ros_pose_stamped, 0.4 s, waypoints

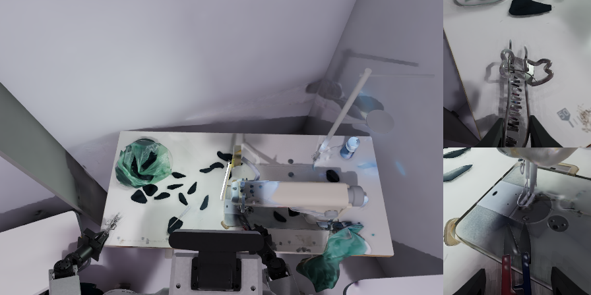R 337 -114 21, 78 43 -45, 46 -88 -5, 55. L 299 475 25, 73 -40 -55, -48 -88 -1, 23. Camera 26 -19 1409, 44 2 -90, 3 -100 -1
right_pose: {position: {x: 0.3368, y: -0.1139, z: 0.0209}, orientation: {x: -0.830, y: -0.192, z: -0.502, w: 0.145}}
right_gripper: {position: 0.0548}
left_pose: {position: {x: 0.2993, y: 0.4751, z: 0.0253}, orientation: {x: 0.854, y: -0.219, z: 0.458, w: 0.114}}
left_gripper: {position: 0.0228}

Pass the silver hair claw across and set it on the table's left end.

right_pose: {position: {x: 0.3459, y: -0.1079, z: 0.0154}, orientation: {x: -0.829, y: -0.196, z: -0.502, w: 0.147}}
right_gripper: {position: 0.0552}
left_gripper: {position: 0.0000}
